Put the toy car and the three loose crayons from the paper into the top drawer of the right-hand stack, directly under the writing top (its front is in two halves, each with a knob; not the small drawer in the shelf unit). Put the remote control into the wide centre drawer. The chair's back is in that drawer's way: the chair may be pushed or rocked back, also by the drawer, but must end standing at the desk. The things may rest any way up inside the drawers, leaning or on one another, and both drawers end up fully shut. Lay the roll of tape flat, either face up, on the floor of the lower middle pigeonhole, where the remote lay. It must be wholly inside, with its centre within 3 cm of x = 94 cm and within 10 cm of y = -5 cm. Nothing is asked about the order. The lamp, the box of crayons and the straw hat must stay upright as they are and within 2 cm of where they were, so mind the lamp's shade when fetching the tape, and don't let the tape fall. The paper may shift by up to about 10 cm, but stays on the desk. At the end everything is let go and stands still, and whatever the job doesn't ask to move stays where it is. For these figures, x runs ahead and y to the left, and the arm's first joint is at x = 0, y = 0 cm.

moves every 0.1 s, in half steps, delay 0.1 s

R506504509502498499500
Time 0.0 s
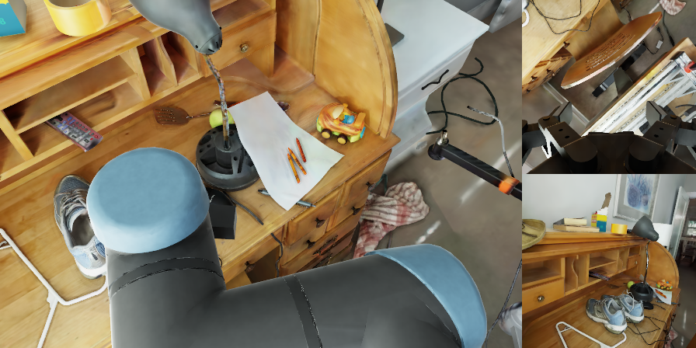C556 R482639282500600496600499494085

R515508517504496501500
R533520537511492501500
R547530552513490503500
R566542575519484503500
R578548589523482502500
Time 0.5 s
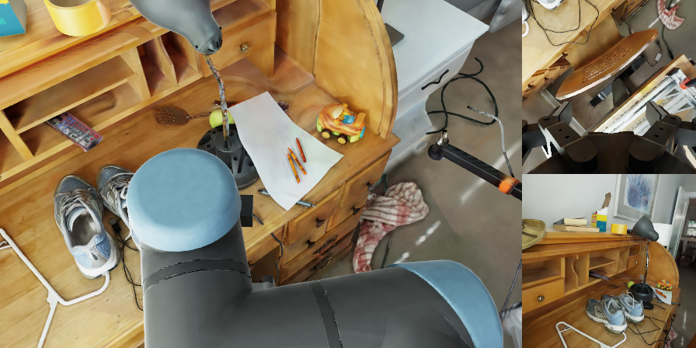C556 R488643289499600504600501499085

R587554601528480503500
R590556602526480503500
R590558602526478503500
R589560600526478503500
R587566599526478505500
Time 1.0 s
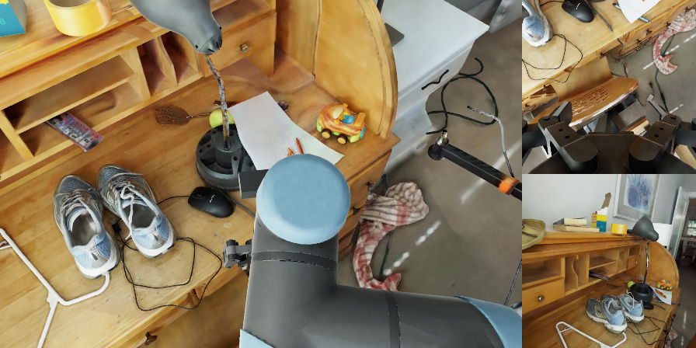C556 R507654313495597525599501516085

R584572597524478506500
R579580595522476506500
R576584591522476506500
R573592588521476509500
R570596585521476509500
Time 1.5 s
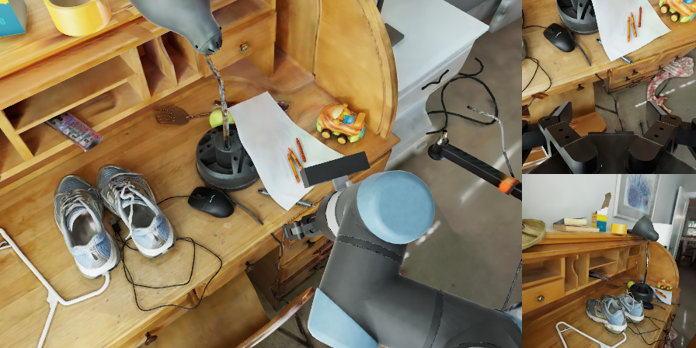C556 R526670336484589542594500534085

R567604581520476511500
R563606578517476510500
R560606577517476510500
R560604575517476510500
R552590563515480510500
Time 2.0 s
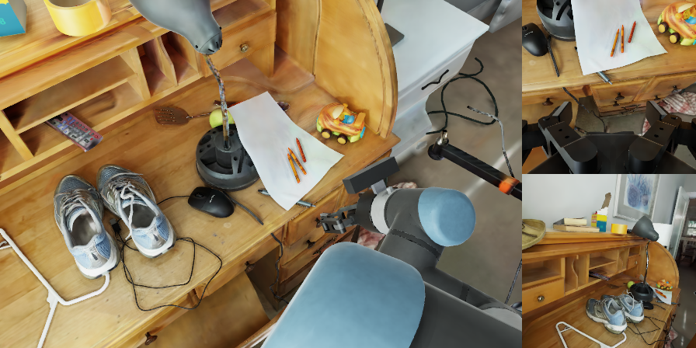C556 R541692355469580551585500552085

R543576553510482508500
R528550534507488504500
R519536524505492503500
R506516509
R503508503
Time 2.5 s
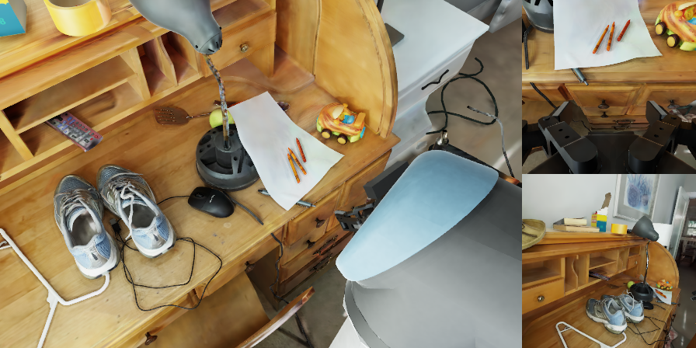C556 R549705365460575553579500561085

R499502498
R499502498
R499504496
R499504496
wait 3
R498512501498496499469
R498522501497490497469
R493548504494476491472
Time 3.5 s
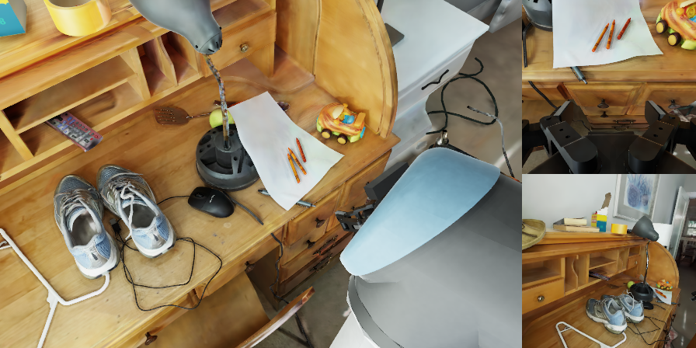C556 R549707365459575552578500562075

R489566507492466488487
R486590510489456482500
R484598510487450481500
R484606510484448479500
R485604512487448481500
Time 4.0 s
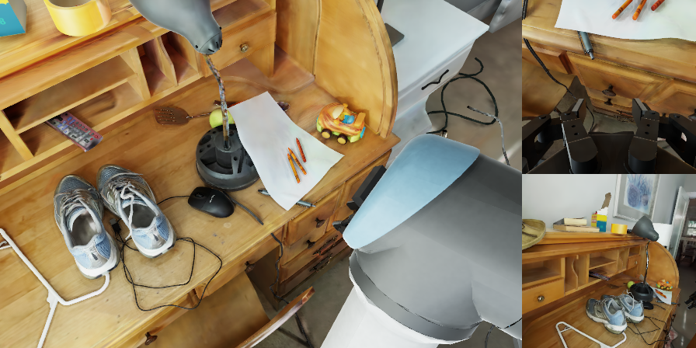C556 R547725367455583532556498583054

R484592510490458484500
R482578511492466488500
R482556509494480491500
R483544507497488495500
R481534507
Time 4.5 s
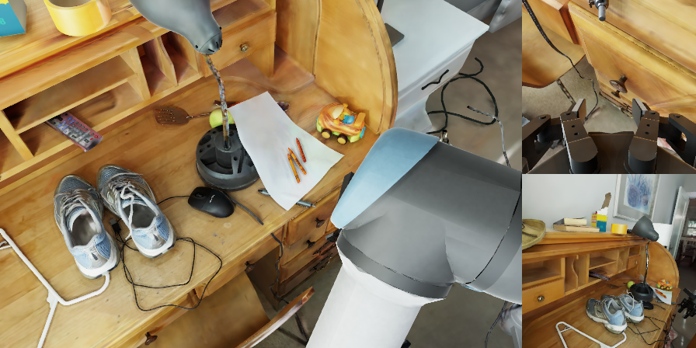C556 R543743369458590514531500595054

R481536507
R482530509
R485526506
R491514505
R495506503
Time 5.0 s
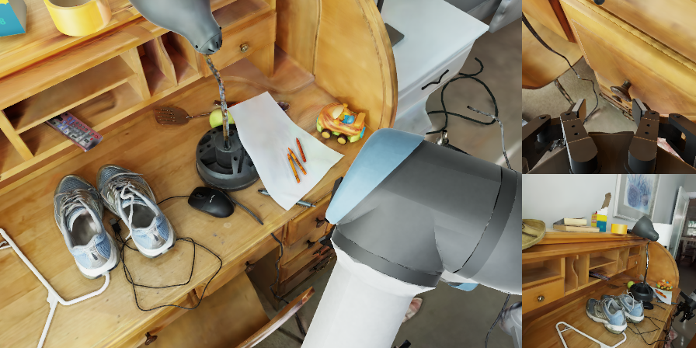C556 R540750370458590513530500595054

hold
hold
hold
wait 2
R499502502500500500490
R498500507500500500490
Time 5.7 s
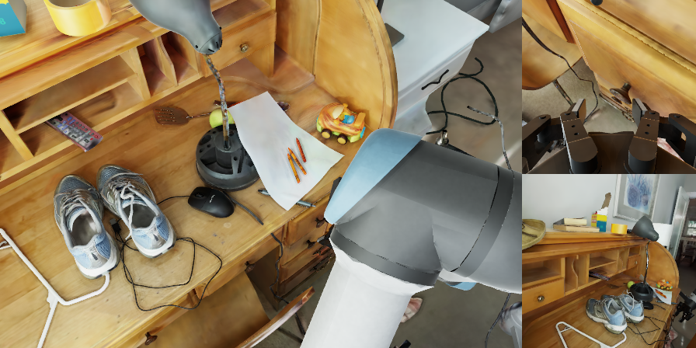C556 R539750371458590513530500595054

R502500501500500500491
R506500490
R513502480
R518500474
R532500456
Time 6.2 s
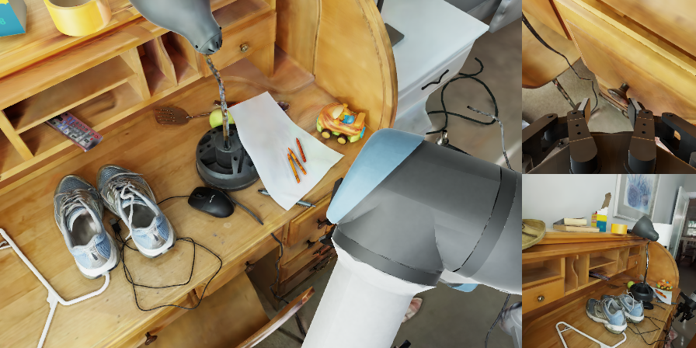C556 R541750370458590513530500595044

R544498440
R556498425
R561498417
R566498414
R565498412
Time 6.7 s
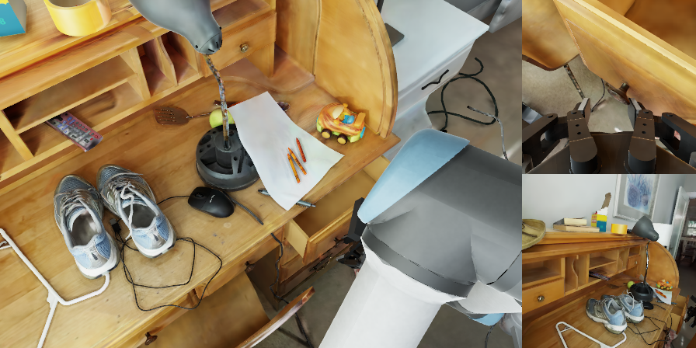C556 R552750356458590513530500595044

R565498412
R563498412
R559498420
R553498428
R537498446
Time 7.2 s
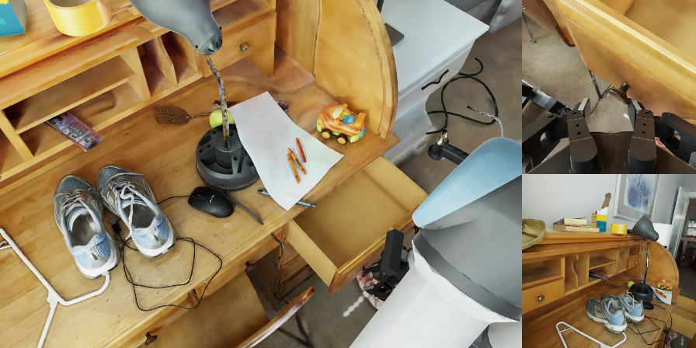C556 R565750339458590513530500595044

R525496462
R511496480
R505496488
R501498496
R501498496
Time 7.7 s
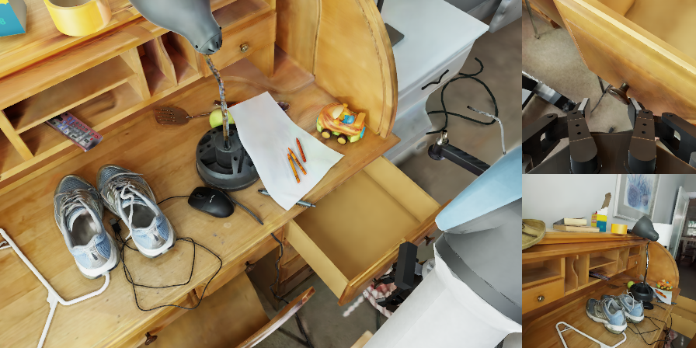C556 R570750332458590513530500595044

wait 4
R499488498
R499478498
R501450496
R503432495
R505400497499504498500
R506386500499510496500
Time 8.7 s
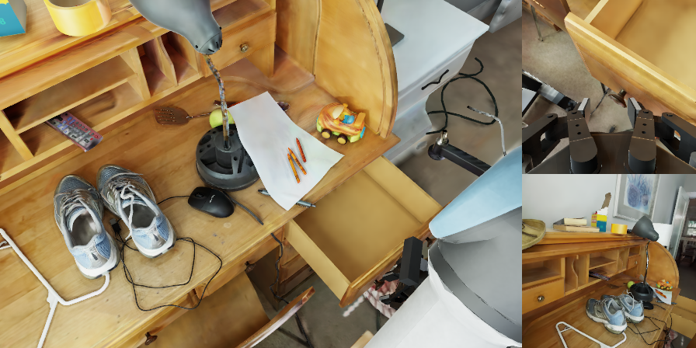C556 R570741331458590513530500595044

R502374522494528487500
R495376545490542480500
R476394573486550477523
R463412585487548481523
R441442603486542485521
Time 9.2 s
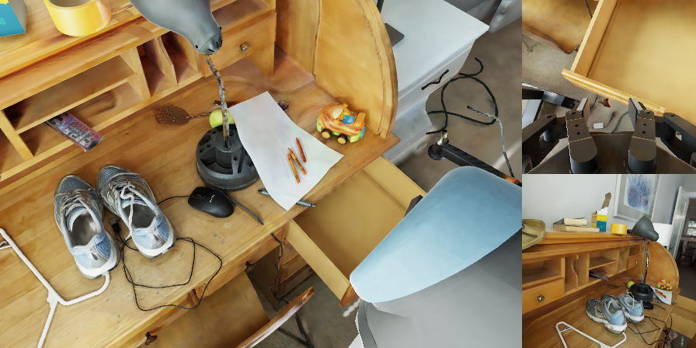C556 R569715339473595515554502584052

R431458612487538489509
R420478619485532492500
R420486617486530493500
R418492617484528496500
R416492618485530498500
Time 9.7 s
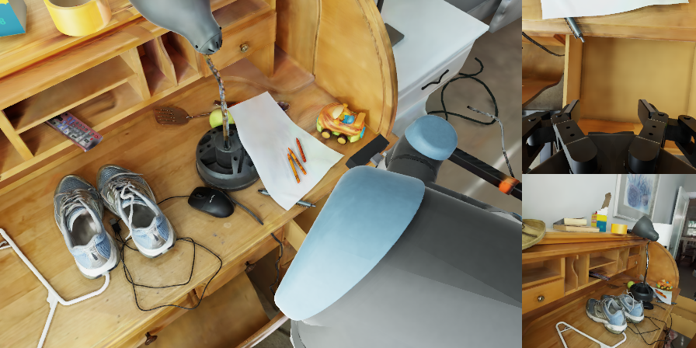C556 R554708362484598511574505567067

R416494618486530495500
R416494618486528495500
R417494616486528495500
R418494611487528497500
R430498593489524497500
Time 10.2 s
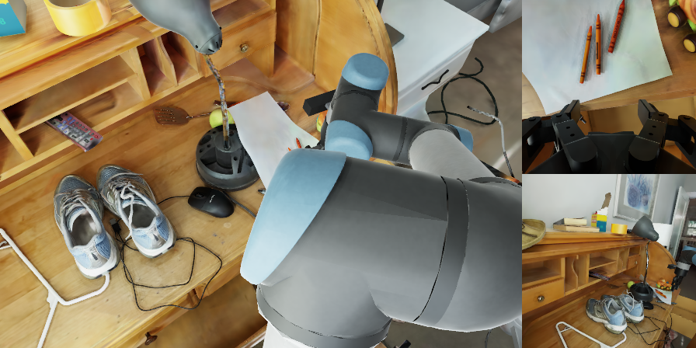C556 R536706388488599502588509547067

R443498580489518497500
R461500554493512498500
R473500536496508499500
R486504516
R492502508
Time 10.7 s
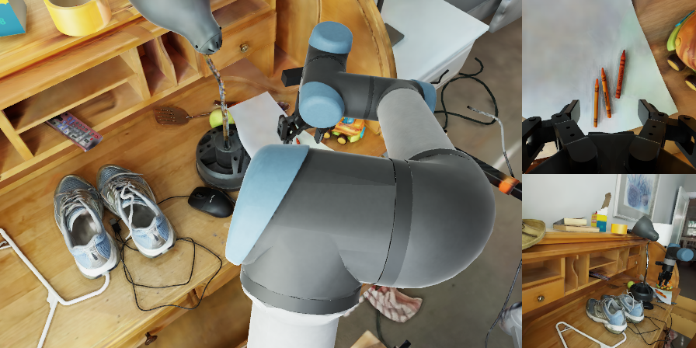C556 R524705404490599497594510534067

R497504503
R497502503
R497502503
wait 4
R499512498
R499522496
R498546492
R497562490500502500500
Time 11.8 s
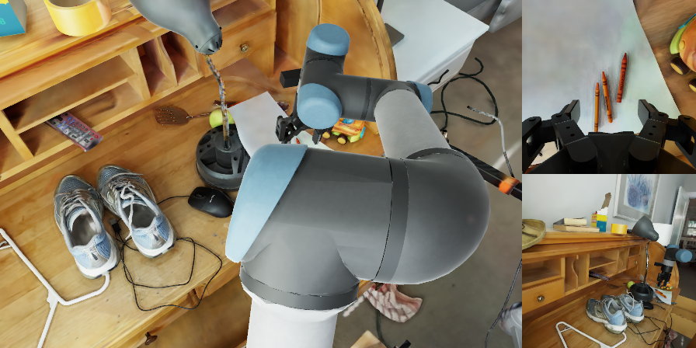C556 R523707405490599497594510533067

R497558490
R496542493
R497528495
R497526495
R498520494
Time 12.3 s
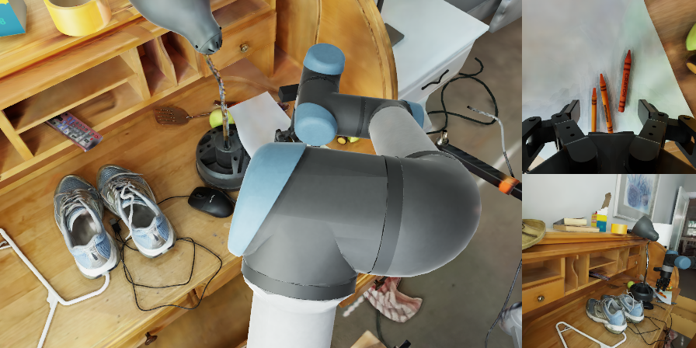C556 R523717404490599497594510532067

R497518495
R499512496
R499508496
R499504496
R499504496
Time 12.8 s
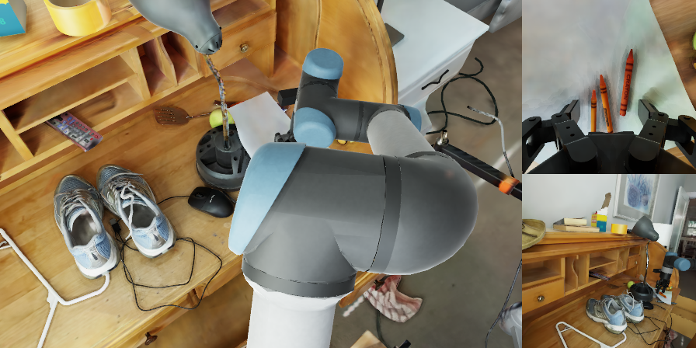C556 R522720404490599497594510532067

R499502496
R499502496
R499502498
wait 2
R500500500500500500460
R500500500500500500460
R500500500500500500460
R499500498500500500460
R501500498498500501465
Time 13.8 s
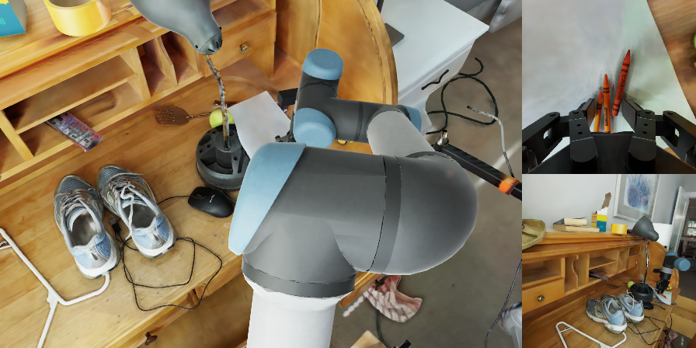C556 R522720404490599497594510532029

R502498499500500500476
R504500499500500500479
R504498499500500500482
R504498499500500500482
R504498499498500501482
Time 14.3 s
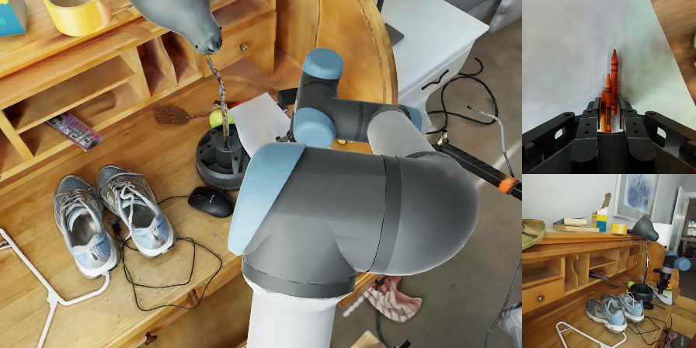C556 R522719404490599497594510533019

hold
hold
hold
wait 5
R502490499
R501478498
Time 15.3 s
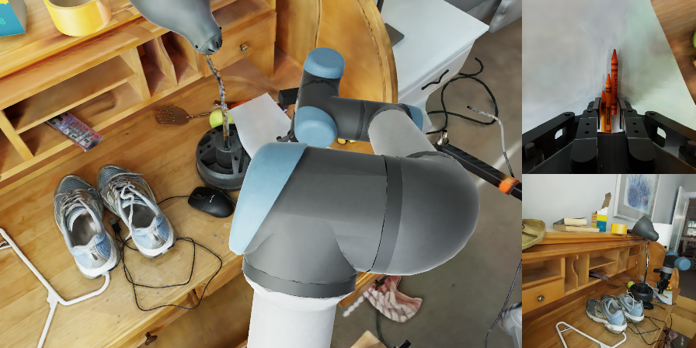C556 R523719403490599496594511532019

R503454495
R505434495
R518434476503498497490
R531448461505496497490
R554474430507492496490
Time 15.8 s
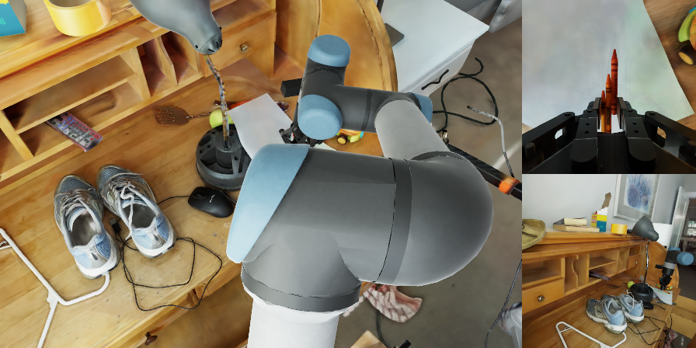C556 R525710400490599496594510533018

R565494412509488495490
R577508394511486495490
R581510393513486494490
R582520391511486495490
R579530394511486495490
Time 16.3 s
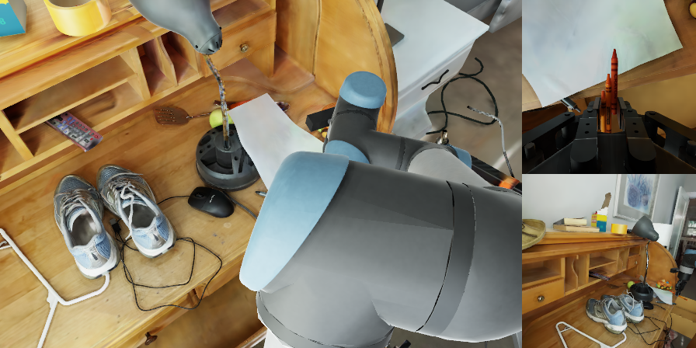C556 R538710381493600502591506541018

R565554412509488495490
R552572432507492496490
R533594460503496497490
R520606474
R509614487
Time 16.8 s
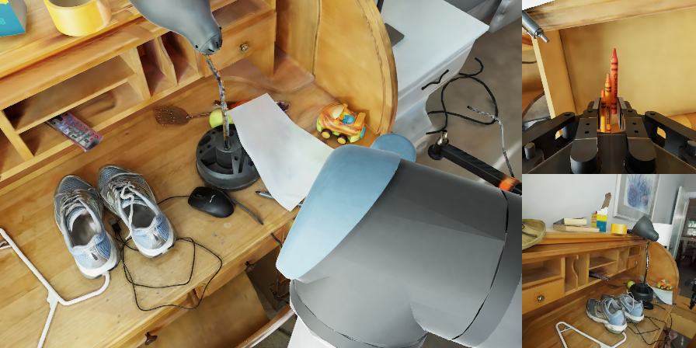C556 R553726362496600507587500549018

R506614490
R502602493
R503590495
R503566497
R502550499
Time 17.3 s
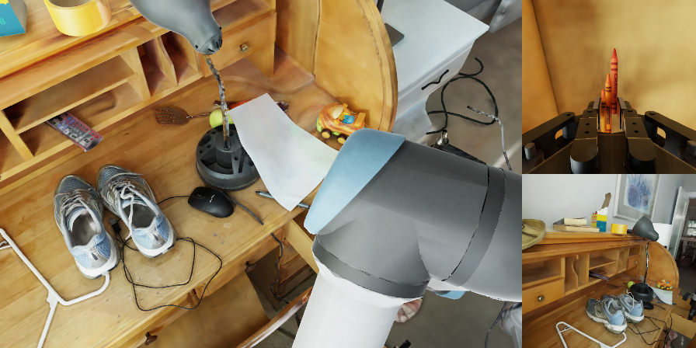C556 R554750360496600507587500549018

R502534501
R501528502
R501516502
R501506502
R501500502502498499524
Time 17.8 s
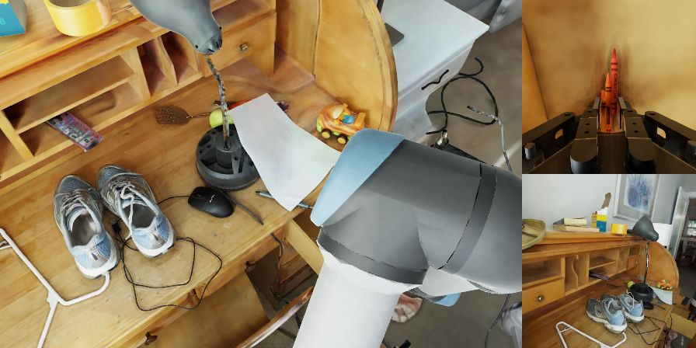C556 R554757360496600507587500549018

R501500502502498499524
R501500502500500500524
R500500500500500500514
hold
hold
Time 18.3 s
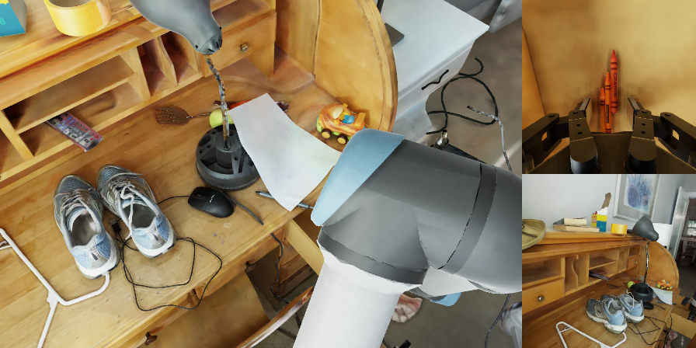C556 R554757360496600507587500549042

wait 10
R498488501
R498478501
R499448502
R499426504
R497390505
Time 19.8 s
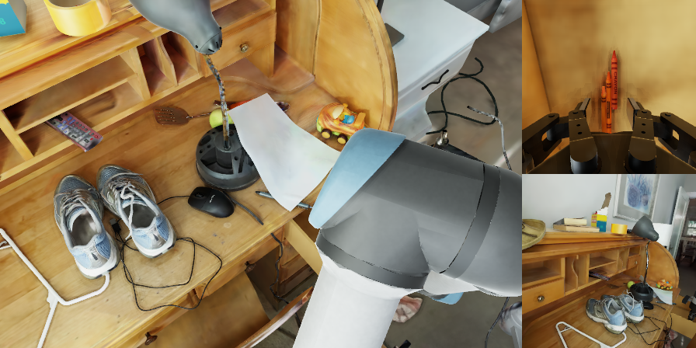C556 R554754360496600507587500550042

R495370505
R494354510
R493352514
R496364538499490496532
R498376561500480492532
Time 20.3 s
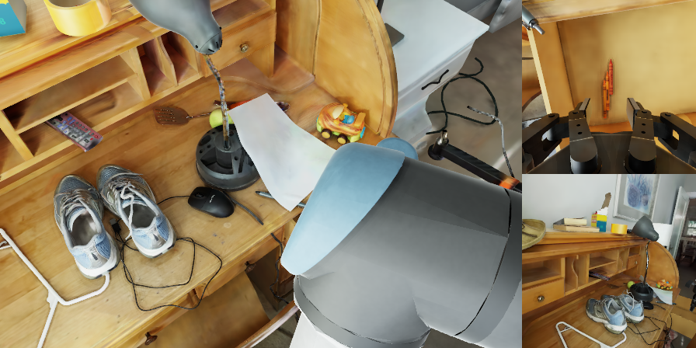C556 R553722362496600507587500550043

R500408599498466486530
R501430620500460484517
R504454638497454482505
R505464640497452482500
R503472642495450481500
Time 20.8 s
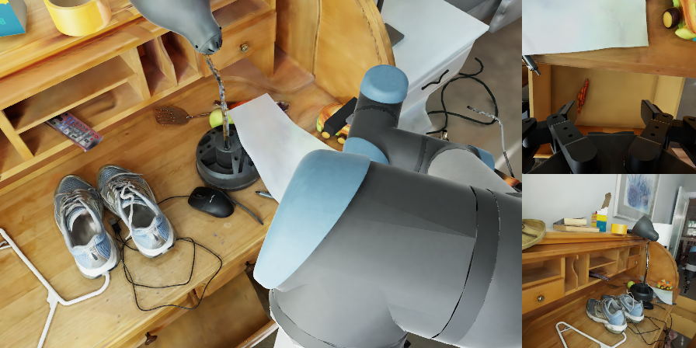C556 R554705386505600506569492572074

R503474642497452480500
R503474640497452480500
R504474638497454480500
R502478615496460485500
R501482597496466486500
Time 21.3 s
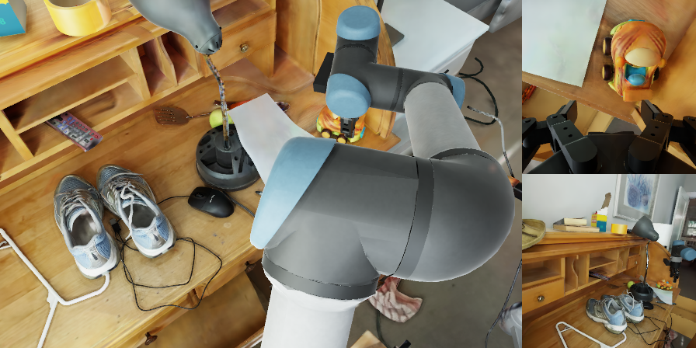C556 R555698418518598507536486592074

R499490565498476492500
R498494546498484494500
R499498519499494496500
R498500507
hold
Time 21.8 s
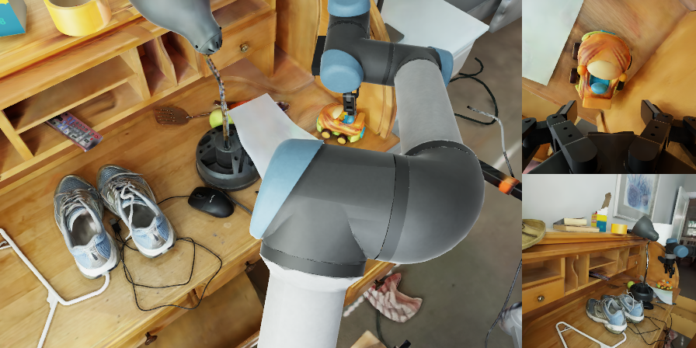C556 R556696430522597509521486597074

R496502499
hold
hold
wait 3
R502508499500504500500
R501516498501506502500
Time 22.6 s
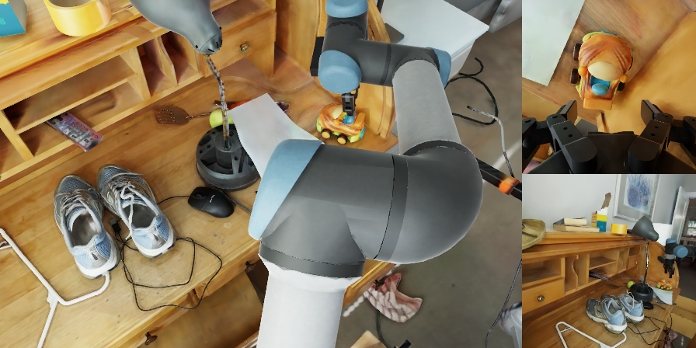C556 R556696430523597509521486597074

R504538493502514501500
R506554490504520501500
R508560490502520499500
R509552494500514500500
R507546496500506500500
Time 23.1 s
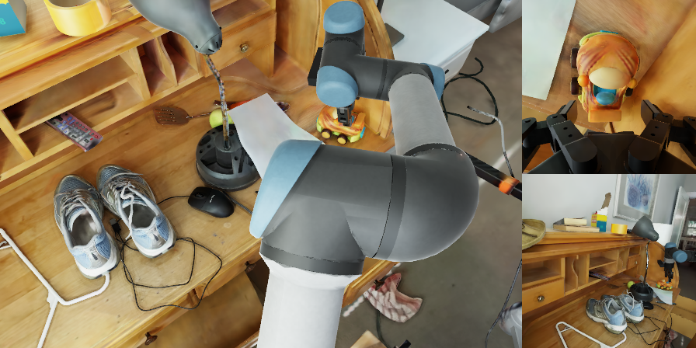C556 R556705429523597508532484593074

R506544498
R504538499
R504530499
R503518497
R503510497
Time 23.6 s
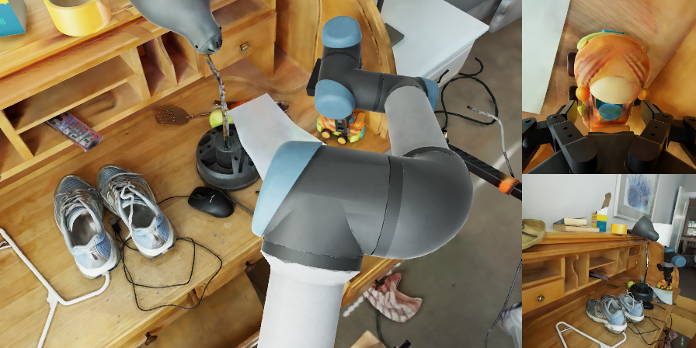C556 R556713429523597508534484593074

R504506499
R504504499
R504502499
hold
hold
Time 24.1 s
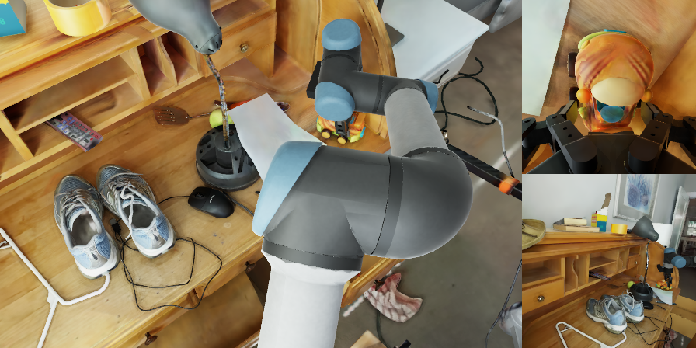C556 R556714428523597508534484593074

hold
R502500501500500500460
R501500502500500500460
R500500500500500500460
R499500498500500500460
R499502498500500500460
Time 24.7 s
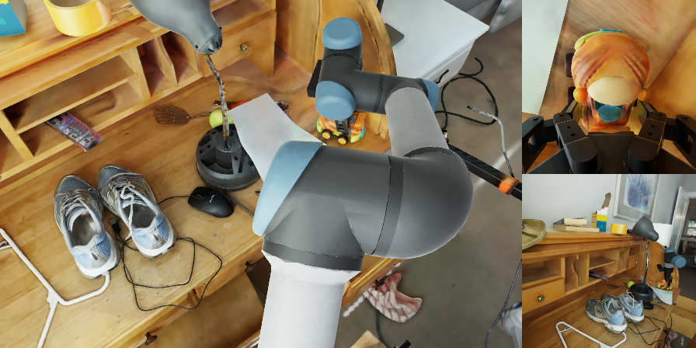C556 R557713429523597508534484593064

R499502496498500501460
hold
hold
hold
hold
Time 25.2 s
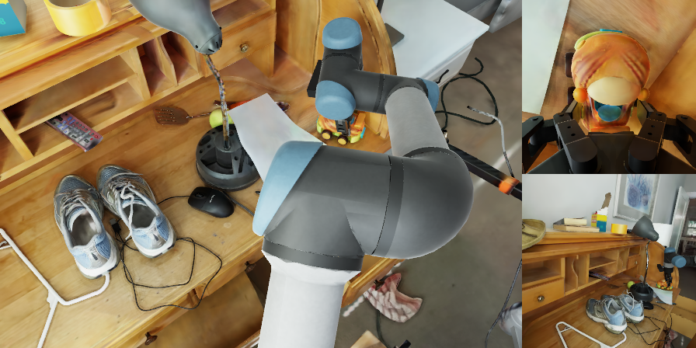C556 R556713428523597508534485593064

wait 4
R499490498
R497480495
R494458485500504500490
R489440476502506499490
R487442445502522499490
R485456421502534499490
R488472387502550499490
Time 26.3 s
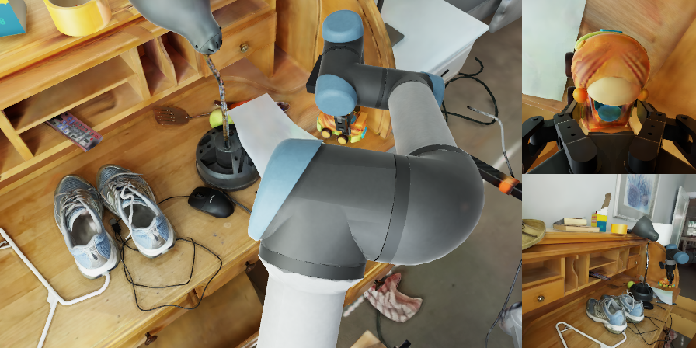C556 R555706421523597505542485590064

R492476372501556498490
R514482360501550498490
R533486363503538497490
R559492372504520499490
R573496381504510499490
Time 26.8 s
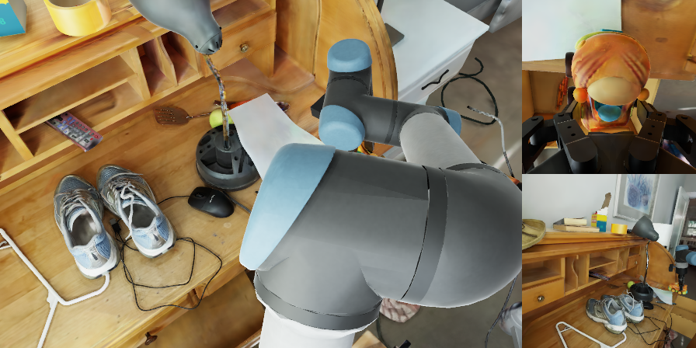C556 R557704390524597496571485569064

R573512404
R563526419
R541556452
R526576472
R511596493
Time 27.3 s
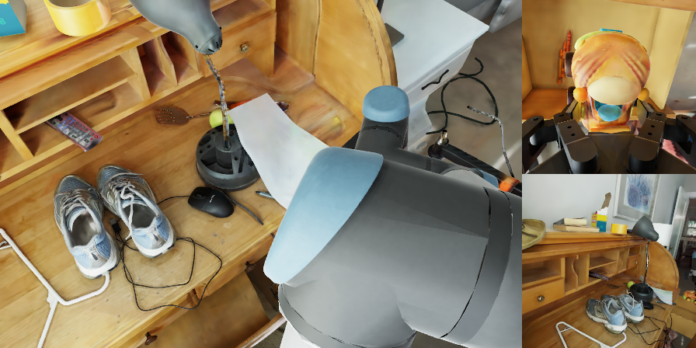C556 R571712370524597496573485567064

R504602499
R501606502
R501608502
R501594502
R501582502
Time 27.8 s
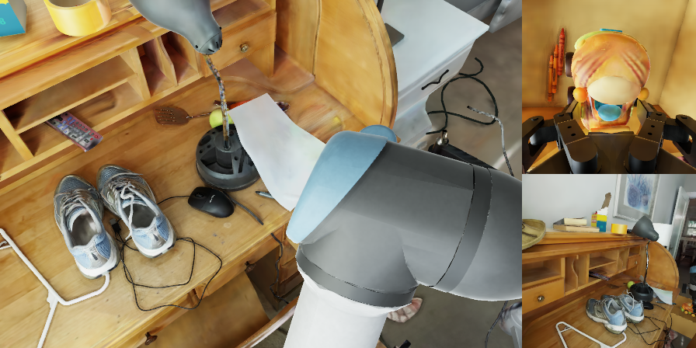C556 R572734369524597496573484567064

R501556504
R502542506
R502528508
R502524506
R502512506
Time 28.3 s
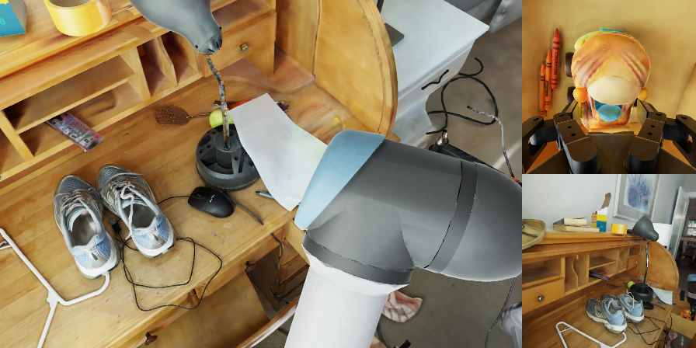C556 R571748369524597496573485567064

R502504506
R502498506502500499514
R502498506500500500514
R502498506500500500514
R502498506502500499508
